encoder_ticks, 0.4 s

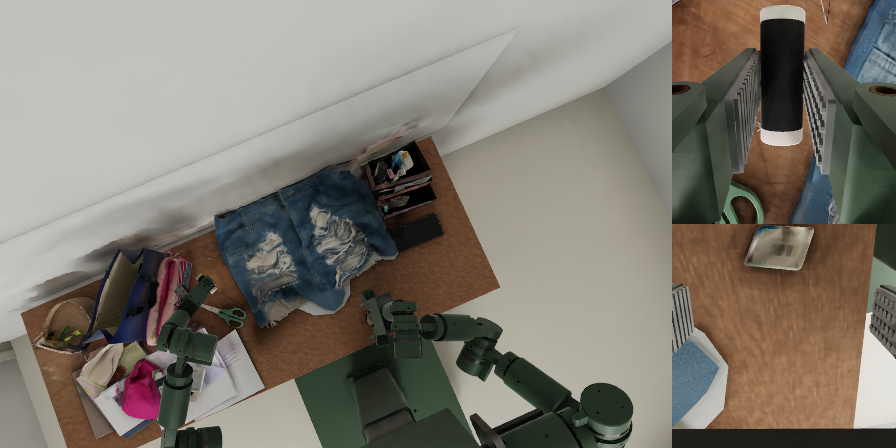R joints 134 -110 45 85 37 -118 -15, 320 -64 69, -10 22 -97, -99 12 12, 84. L joints -128 -82 125 -88 -24 97 -65, 594 319 83, 29 -11 -95, 43 -87 23, 20. Camera 484 -30 1458, 9 -4 -100, -40 -92 0
3578,796,2556,3017,2468,700,1880,84,590,1114,3473,1045,1773,3156,1314,20

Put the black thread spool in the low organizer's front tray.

3578,796,2556,3017,2468,700,1880,85,623,1079,3523,987,1768,3105,1294,15
